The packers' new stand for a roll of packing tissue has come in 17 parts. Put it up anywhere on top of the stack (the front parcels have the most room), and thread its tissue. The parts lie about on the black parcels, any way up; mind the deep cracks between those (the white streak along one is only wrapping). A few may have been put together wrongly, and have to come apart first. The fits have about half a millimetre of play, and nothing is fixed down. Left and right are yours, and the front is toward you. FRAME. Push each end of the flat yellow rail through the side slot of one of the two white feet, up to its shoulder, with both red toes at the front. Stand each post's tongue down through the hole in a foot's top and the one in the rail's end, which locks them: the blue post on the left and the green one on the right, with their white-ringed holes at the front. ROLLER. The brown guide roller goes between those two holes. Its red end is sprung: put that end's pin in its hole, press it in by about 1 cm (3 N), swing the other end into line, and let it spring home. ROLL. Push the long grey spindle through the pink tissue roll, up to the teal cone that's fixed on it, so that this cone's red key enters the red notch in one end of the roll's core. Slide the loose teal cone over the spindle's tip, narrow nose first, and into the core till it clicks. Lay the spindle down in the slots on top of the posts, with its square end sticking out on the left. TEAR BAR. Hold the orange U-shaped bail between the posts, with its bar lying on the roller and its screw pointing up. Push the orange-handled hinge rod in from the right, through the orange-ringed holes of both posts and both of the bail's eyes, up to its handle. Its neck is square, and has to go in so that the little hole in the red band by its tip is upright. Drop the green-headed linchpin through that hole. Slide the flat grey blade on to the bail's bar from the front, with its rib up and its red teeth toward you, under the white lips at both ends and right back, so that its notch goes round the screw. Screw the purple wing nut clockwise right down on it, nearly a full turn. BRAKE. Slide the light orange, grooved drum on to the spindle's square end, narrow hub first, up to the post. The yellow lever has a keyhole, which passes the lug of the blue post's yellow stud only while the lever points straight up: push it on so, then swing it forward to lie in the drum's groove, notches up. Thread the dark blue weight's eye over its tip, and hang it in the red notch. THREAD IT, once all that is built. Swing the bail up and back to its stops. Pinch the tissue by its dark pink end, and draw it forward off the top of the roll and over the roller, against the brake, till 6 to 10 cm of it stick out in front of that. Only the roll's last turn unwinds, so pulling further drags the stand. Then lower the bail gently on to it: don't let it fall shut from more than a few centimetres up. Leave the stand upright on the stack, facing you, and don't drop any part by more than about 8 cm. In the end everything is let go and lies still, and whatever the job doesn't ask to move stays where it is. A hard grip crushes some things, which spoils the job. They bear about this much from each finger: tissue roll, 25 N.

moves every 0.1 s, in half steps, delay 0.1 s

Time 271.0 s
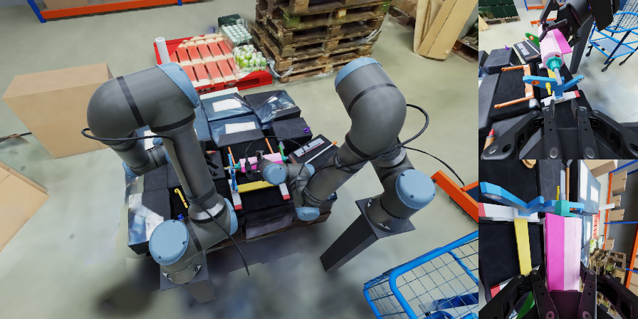C553 R519734424487570570486428569069 L468736413569572496496499400040

R499512498
R499512498
R499510498
R499508498
R499508498
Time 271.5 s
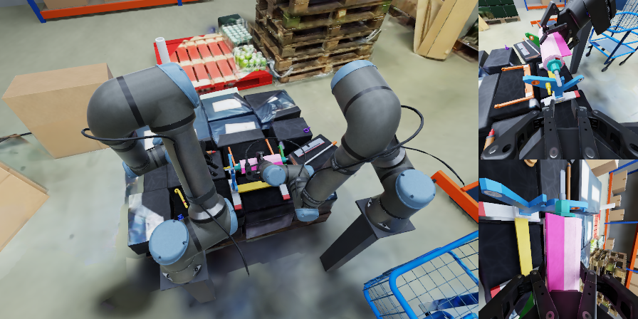C553 R519736424487570570486428569069 L468736413569572496496499400040

R499508498
R499508498
R497508497
R497508497
R497508497
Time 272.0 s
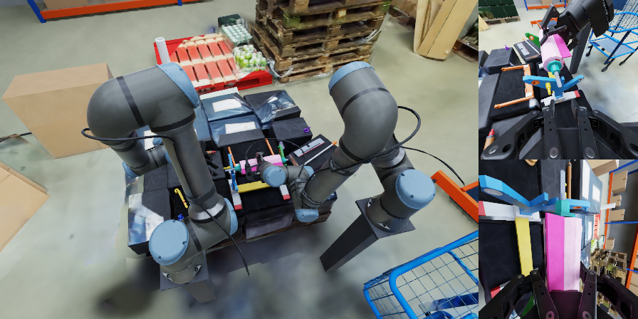C553 R519737424487570570486428569069 L468736413569572496496499400040

R498508499
R498508499
R499506498
R499506498
R499508498
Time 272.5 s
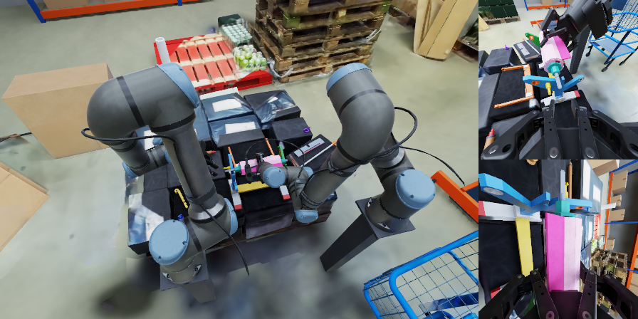C553 R519739424487570570486428569069 L468736413569572496496499400040

R499506498
R499504498
hold
hold
R496504499501498502500
R496504499501496502500
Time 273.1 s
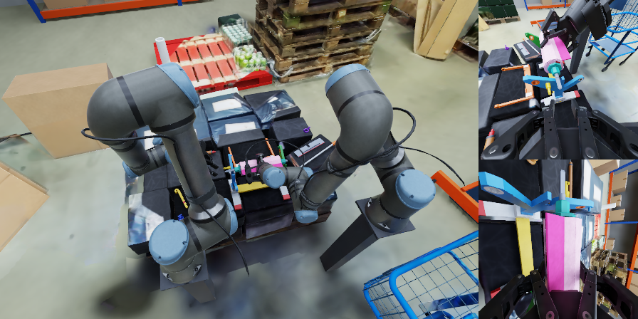C553 R518739424487570570487428569069 L468736413569572496496499400040

R498506499501494504500
R500504500499494502500
R500506500
hold
hold
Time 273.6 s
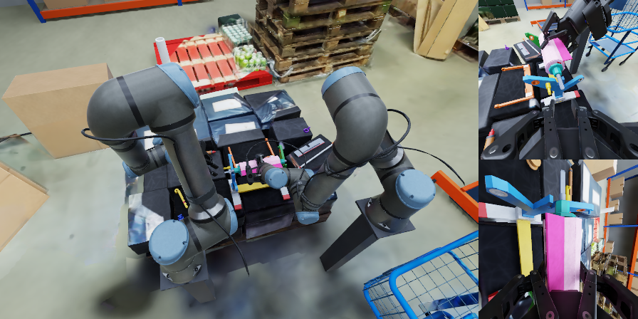C553 R518740424483569570486428568069 L468736413569572496496499400040

hold
hold
R502500501
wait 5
R500506500
R500512500
R500516500
R500514500
R498510499
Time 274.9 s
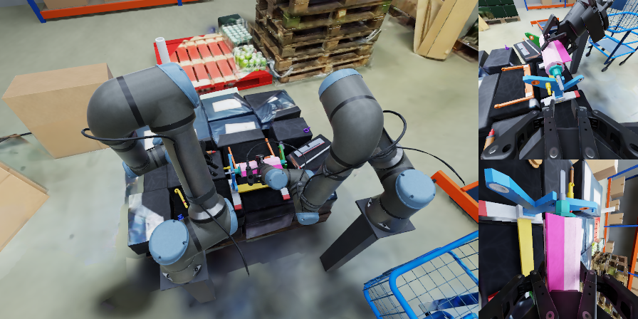C553 R518742424483569570486428568069 L468736413569572496496499400040

R498510499
R498510499
R500510500
R498508499
R498506499
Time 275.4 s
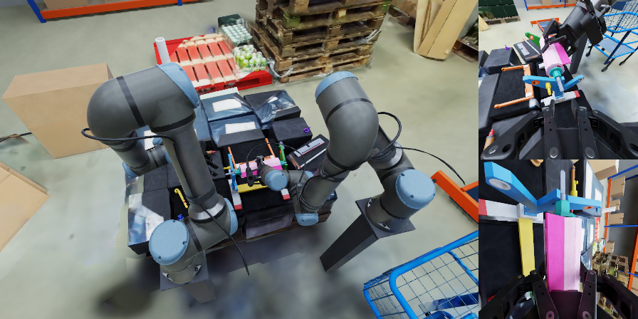C553 R518744424483569570486428568069 L468736413569572496496499400040

R498508499
R498508499
R498508499
R498506499
R500506500
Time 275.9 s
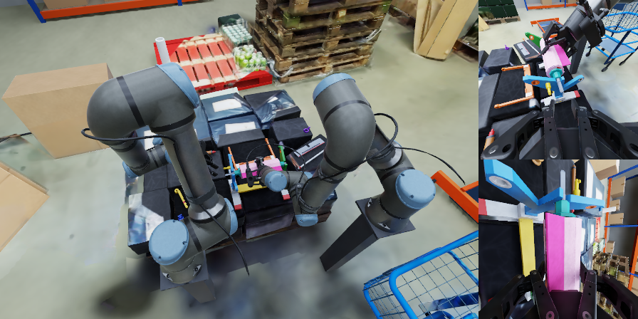C553 R518746424483569570485428568069 L468736413569572496496499400040

R498506499
R498506499
R498506499
R500506500
R498506499
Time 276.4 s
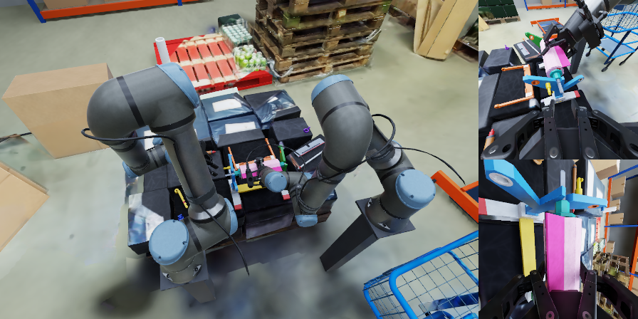C553 R518747424483569570486428568069 L468736413569572496496499400040

R498506499
R498506499
R500506500
R498504499
hold
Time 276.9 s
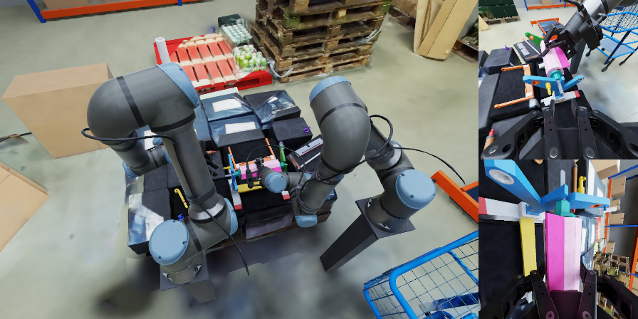C553 R518748424483569570486428568069 L468736413569572496496499400040

hold
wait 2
R501500498500500500519
R501500498500500500519
R500500500500500500518
R500500500500500500505
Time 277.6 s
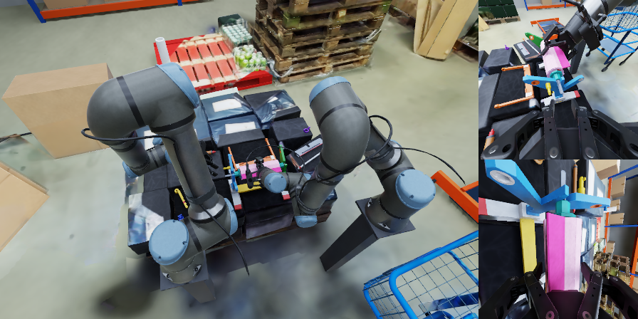C553 R518748424483569570486428568085 L468736413569572496496499400040

hold
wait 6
R504492493
R506482485
R504484485
R502482484
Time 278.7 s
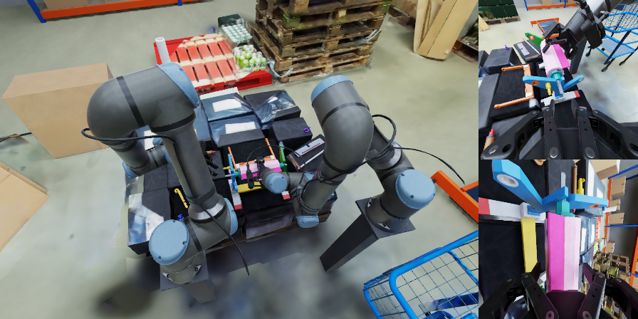C553 R519747423483569570486428568087 L468736413569572496496499400040

R505482483
R507476477
R505476476
R504478478
R504476478
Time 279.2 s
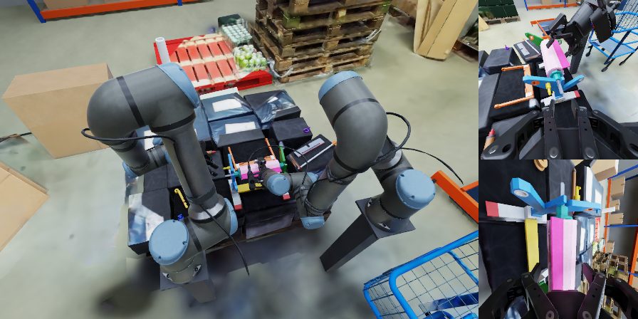C553 R520742418483569570486428568087 L468736413569572496496499400040

R506476479
R507474477
R507476477
R504478478
R502486486
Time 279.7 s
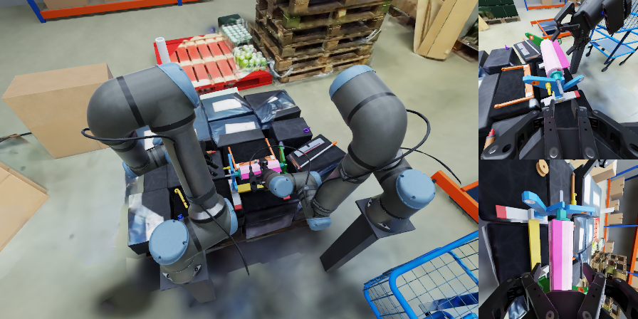C553 R521737413483569570486428568087 L468736413569572496496499400040

R502494494
hold
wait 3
L502504499495498496500
L505512491482488484500
L507522483465476469500
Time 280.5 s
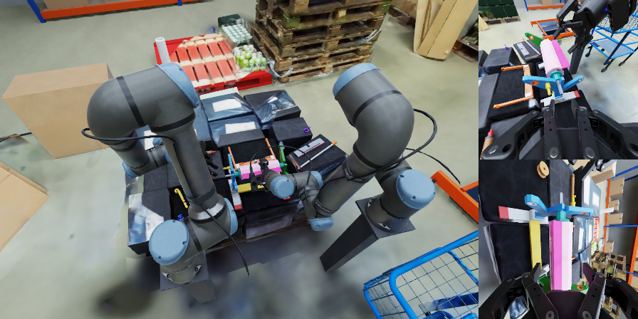C553 R521736412483569570486428568087 L468737413571571495497496400040

L508528479451464455500
L509528484441458446500
L505524491434454441500
L498518499434454441500
L492514506440456448500
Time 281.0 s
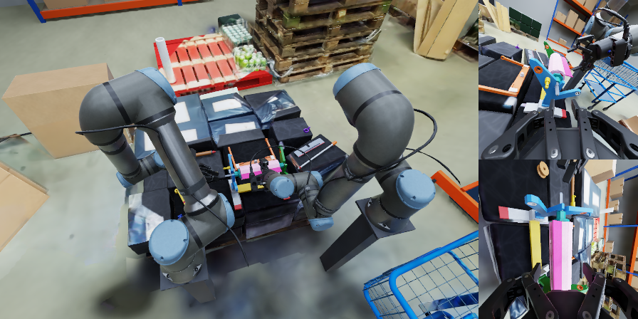C553 R521736412483569570486428568087 L469742409593536497515453413040

L489510509451464459500
L490508507468478474500
L495504505487490488500
hold
hold
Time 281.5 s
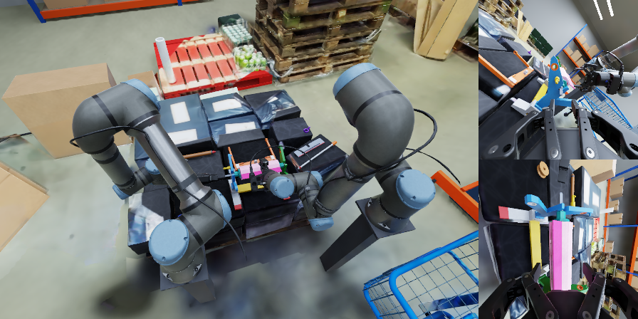C553 R521736412483569570486428568087 L468744411599513510516426434040

hold
hold
L502502501495498496482
L502502501490494491482
L502504501487492488483
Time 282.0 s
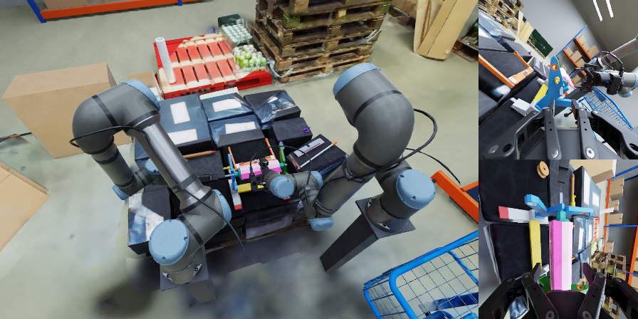C553 R521736412483569570486428568087 L468744411599512510516425435031

L502504501487490488500
L502504501490492493500
L502502501490492491500
L504502499488492490500
L506502502487492488500
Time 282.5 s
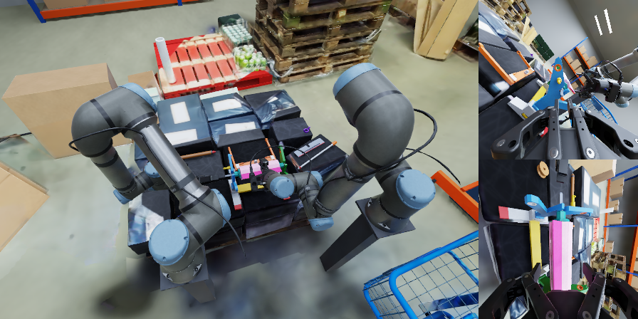C553 R521736412483569570486428568087 L468745411599505516514419444022

L506502502487490488500
L504502501490492491500
L500500500495496495500
hold
hold
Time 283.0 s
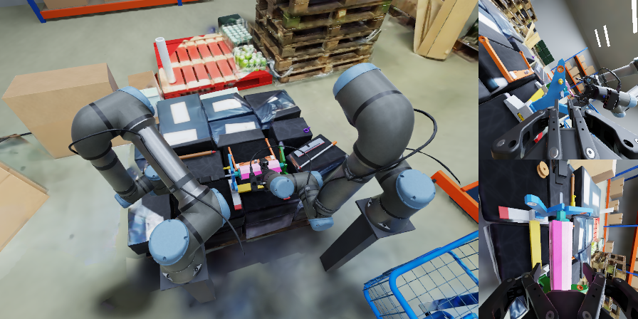C553 R521736412483569570486428568087 L469745411598500521511414451022

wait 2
L512500501
L520500504
L526500505
L519500506
L520500504
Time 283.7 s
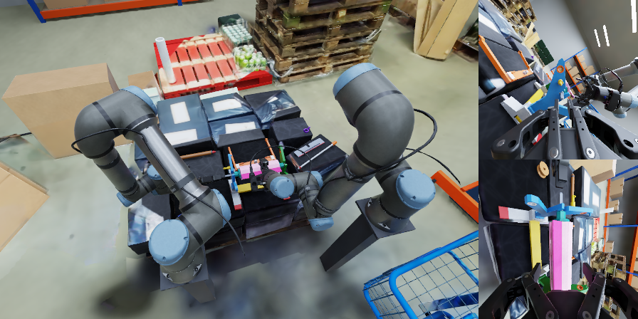C553 R521736412483569570486428568087 L472745411598500521511414450022

L518500503
L518500503
L515500504
L513500504
L512500501
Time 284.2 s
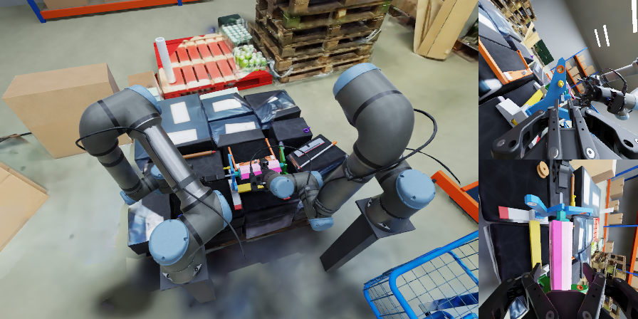C553 R521736412483569570486428568087 L476745412598500521511414450022

L510500501
L510500501
L510500503
L510500503
L508500502
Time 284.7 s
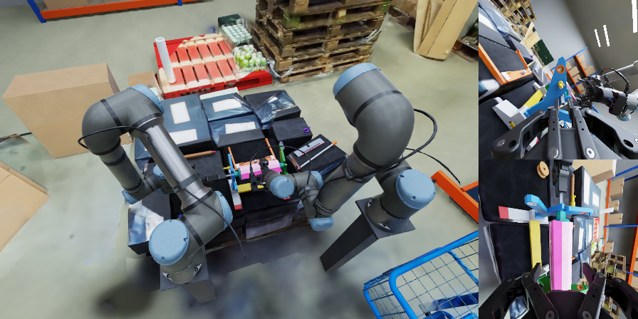C553 R521736412483569570486428568087 L478745413598500521511414450022

L508500502
L506500500
L506500500
L506500500
L508500502
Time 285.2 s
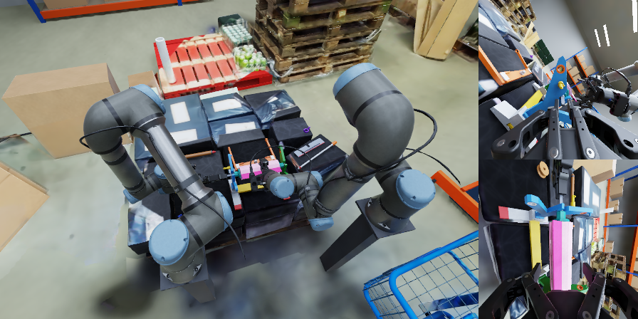C553 R521736412483569570486428568087 L479745413598500521511414450022

L508500502
L506500502
L506500502
L506500502
L506500500
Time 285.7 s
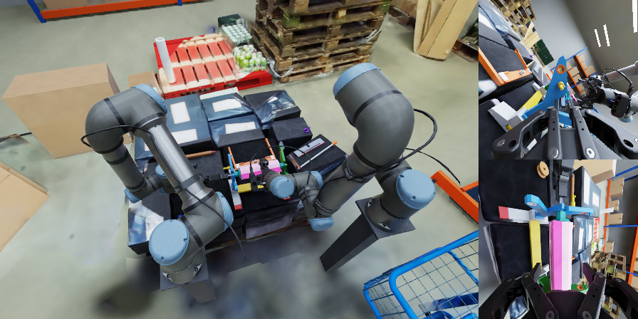C553 R521736412483569570486428568087 L480745413598500521511414450022

L506500500
L504500499
hold
hold
hold
L502500501
L501500502
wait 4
L500500500500500500478
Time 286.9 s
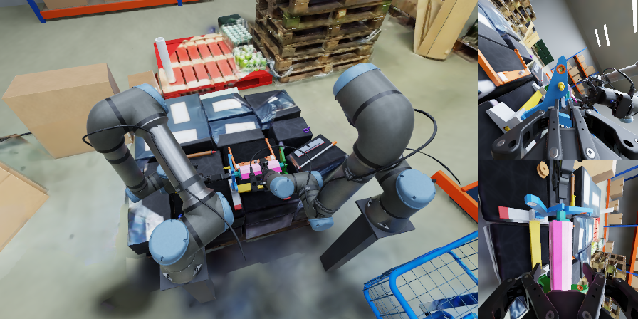C553 R521736412483569570486428568087 L481745414598500521510414450022

L502500501500500500478
L502500501500500500479
L500500500500500500491
L500500500500500500491
L500500500500500500491
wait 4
L500500500515500504491
L500500500529500506491
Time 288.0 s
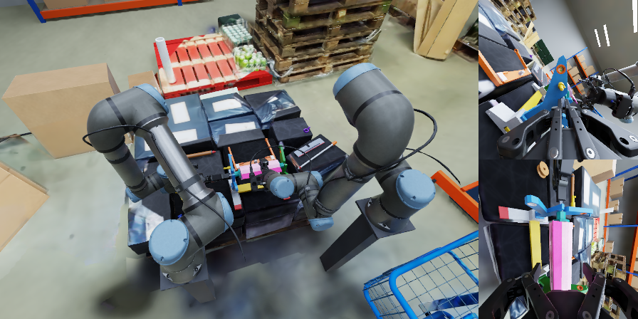C553 R521736412483569570486428568087 L482745414598500521511414450009

L500500500541500510491
L498500499541500510491
L498500499541500510491
L498500499541500510491
L499498502541500510491
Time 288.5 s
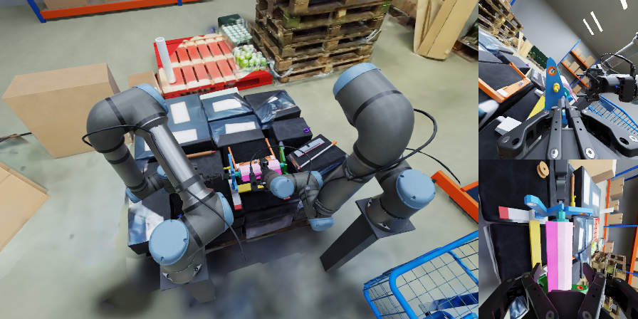C553 R521736412483569570486428568087 L482745413598500521516434427009

L499498502541500510491
L499498502541500508491
L500500500541500508491
L500500500541500508491
L500500500541500510491
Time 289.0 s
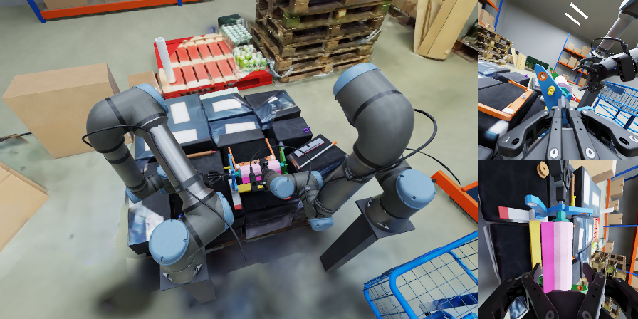C553 R521736412483569570486428568087 L482745414598500521519462409009

L500500500541500510491
L500500500539500509491
L498500499541500510491
L498500499541500508491
L498500499541500508491
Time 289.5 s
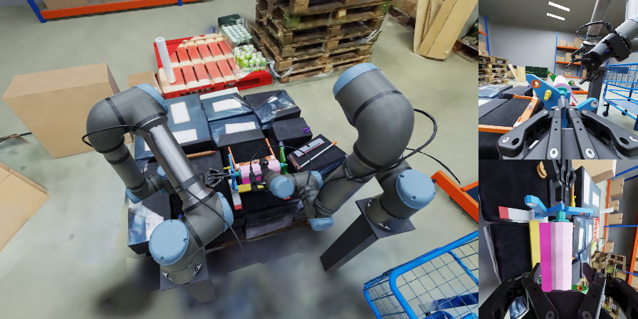C553 R521736412483569570486428568087 L482745413598500521521494402009

L499500502540500507491
L499500502539500509491
L499500502541500510491
L500500500527500506514
L500500500512500503513
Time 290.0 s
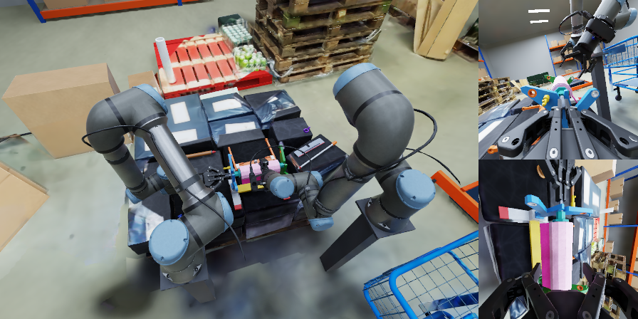C553 R521736412483569570486428568087 L482745414598500521520526405009

L500498500500500500513
hold
hold
hold
hold
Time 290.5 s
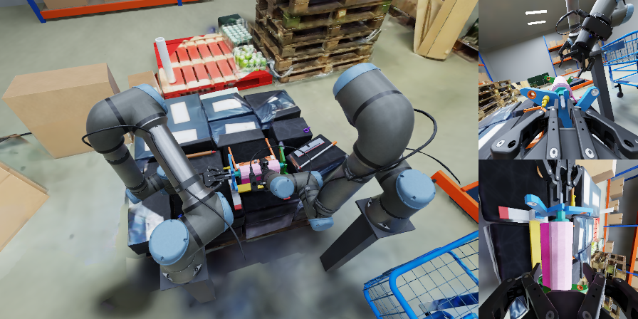C553 R521736412483569570486428568087 L482745413598500521520529406023

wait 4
L490500497
L482500497
L478500496
L480500496
L483500495
L482500497
L486500498
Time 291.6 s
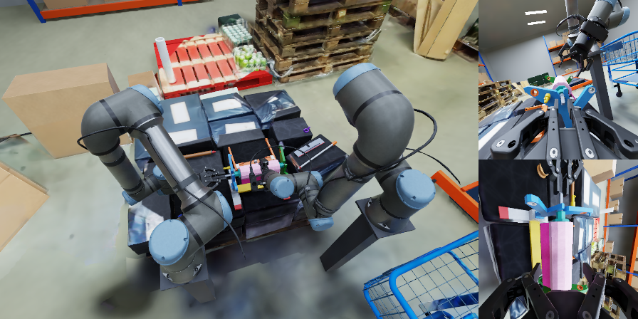C553 R521736412483569570486428568087 L477745413598500521520529406023

L486500498
L488500497
L488500497
L490500497
L492500498
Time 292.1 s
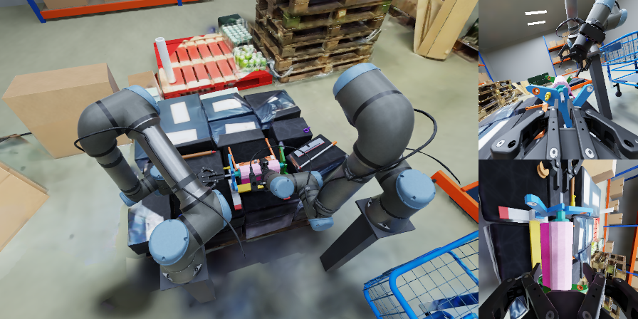C553 R521736412483569570486428568087 L475745412598500521520529406023

L492500498
L492500498
L492500500
L494500500
L494500498
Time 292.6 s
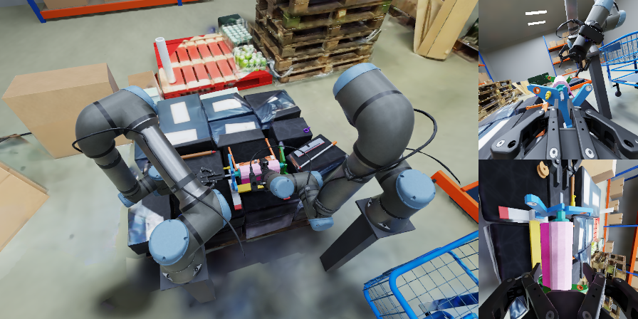C553 R521736412483569570486428568087 L473745412598500521520529406023

L494500498
L494500498
L494500498
L494500498
L494500498
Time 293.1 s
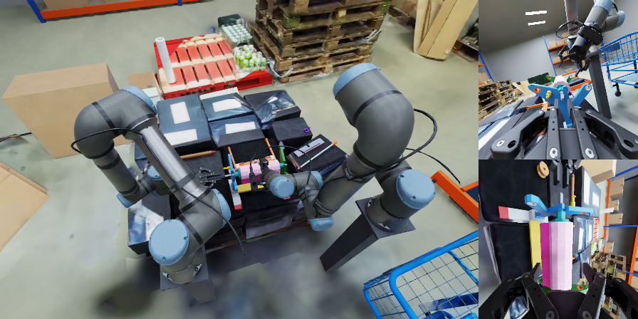C553 R521736412483569570486428568087 L472745412598500521520529406023

L494500498
L494500498
L496500499
L498500499
hold
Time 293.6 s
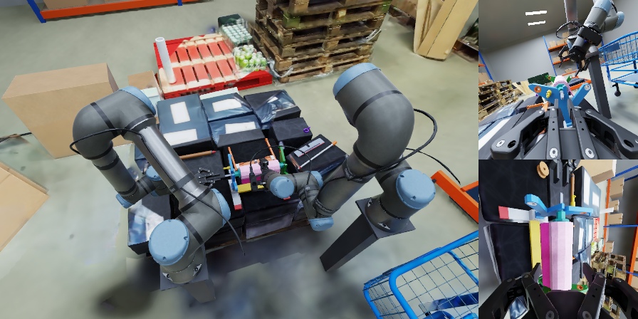C553 R521736412483569570486428568087 L471745411598500521520529406023

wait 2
L498502499
L498506501497504503500
L496514501496508507500
L495522503492512512500
L493528504491516516500
L489532509488518521500
L484538514487520525500
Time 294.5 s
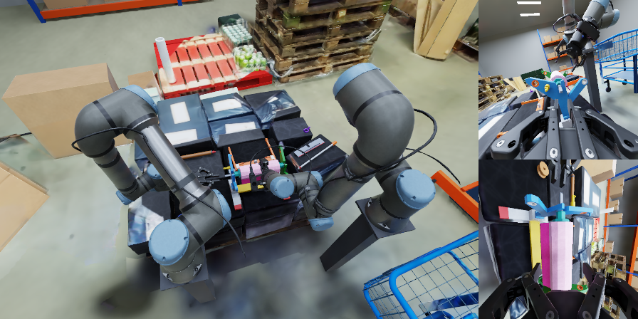C553 R521736412483569570486428568087 L469749412599509512510525404023

L476542520485518531500
L469544527483518537500
L462544537484514541500
L458544546483510545500
L452540559484506548500
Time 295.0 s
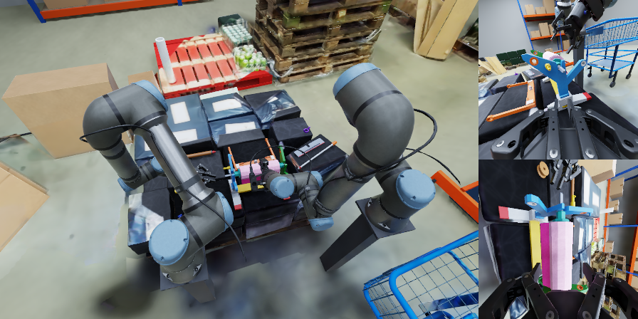C553 R521736412483569570486428568087 L462759418593536497491513401023

L447534568486500550500
L444526580490496549500
L442518585492490550500
L443506592496486549500
L444496594499480546500
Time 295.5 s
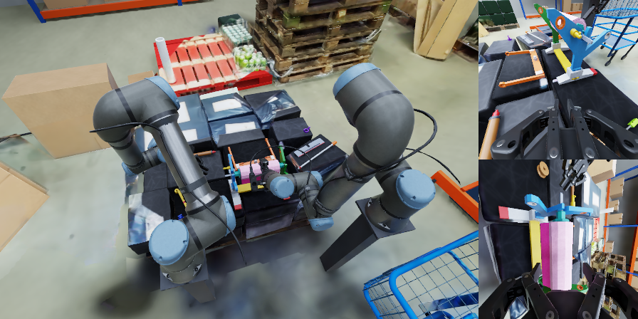C553 R521736412483569570486428568087 L449766435572569494492500400023

L450486596503478540500
L455480593504476537500
L461476585508478531500
L466474574507480527500
L474474561507482521500
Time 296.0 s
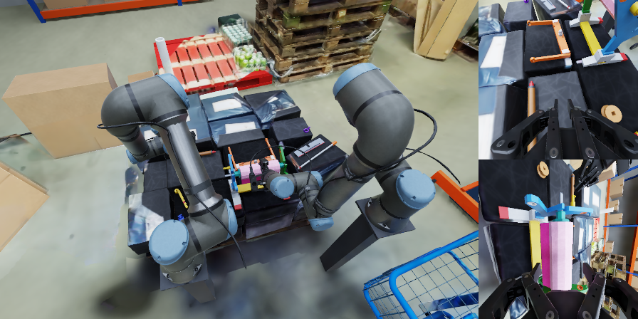C553 R521736412483569570486428568087 L438762455548587507509502400023

L482478547506486514500
L492486529504492507500
L498494514
L501496504
hold
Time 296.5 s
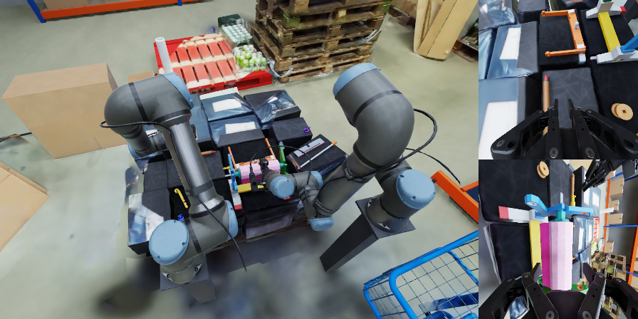C553 R521736412483569570486428568087 L435759463540591513516507402023

hold
hold
L495506509498498506518
L489512518497498512518
L484516527496498515517
L483516524494498515500
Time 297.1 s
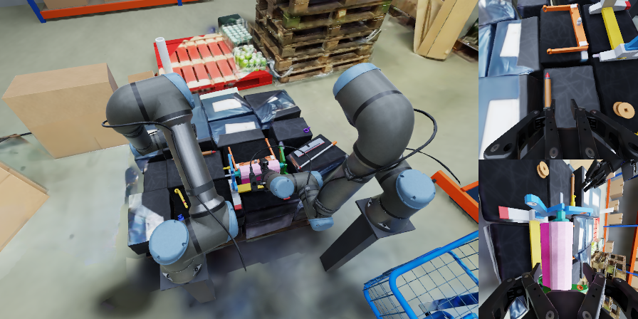C553 R521736412483569570486428568087 L434760465536593512517506402038

L485516525494498515500
L486514519494498513500
L489516518494498513500
L489516516494498513500
L489518516494498513500
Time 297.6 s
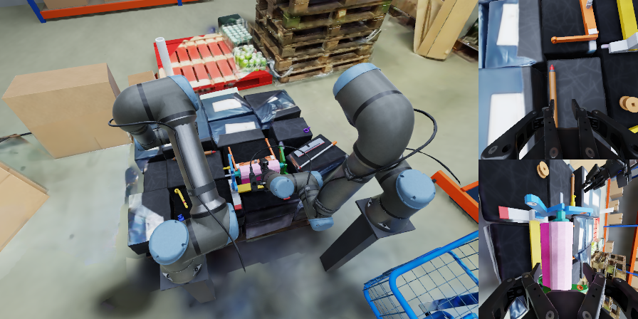C553 R521736412483569570486428568087 L430763470525596508518504402040

L490518514496498513500
L492516512497498512500
L492514512497498510500
L492512512496498507500
L496510507496498505500
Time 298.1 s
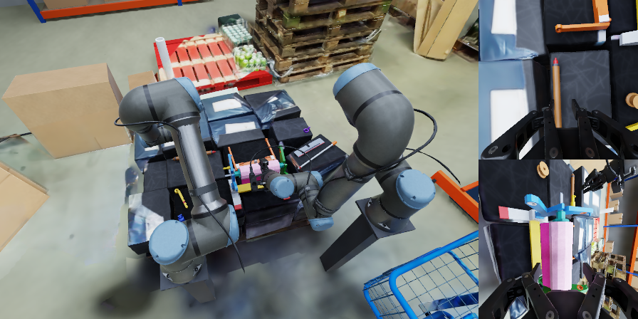C553 R521736412483569570486428568087 L427766473516599506519503402040

L498510506496500507500
L497512503498500508500
L496514505498500508500
L496512505498498506500
L498510506496498505500
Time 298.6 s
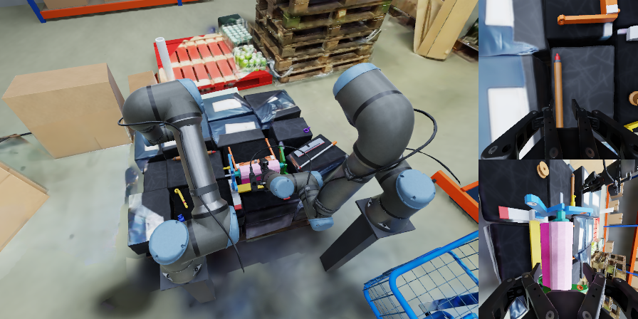C553 R521736412483569570486428568087 L426768475510599504520502402040

L499510504496498505500
L499510504
L499508504499500504500
L499508504499500504500
L499508502
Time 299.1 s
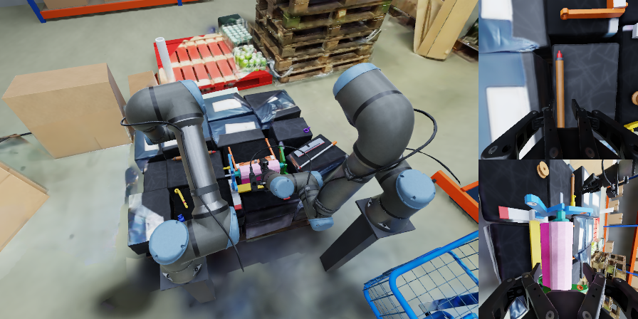C553 R521736412483569570486428568087 L426769476507600502521501402040

L498508501499500504500
L499508502
L499506502499500504500
L499506502497498503500
L499506502
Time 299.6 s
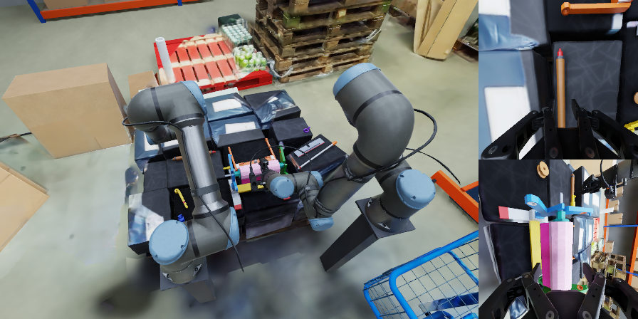C553 R521736412483569570486428568087 L425770476504600501521501402040

L499508502497500503500
L499508502
L499508502499500504500
L499508502
L499506502
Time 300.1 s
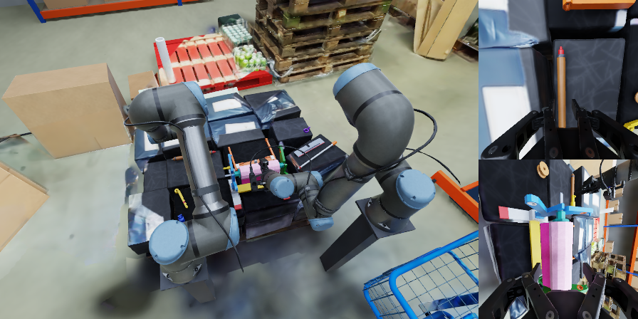C553 R521736412483569570486428568087 L425771477501600500521500402040

hold
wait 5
L500512500
L500524500
L501530498
L501526498
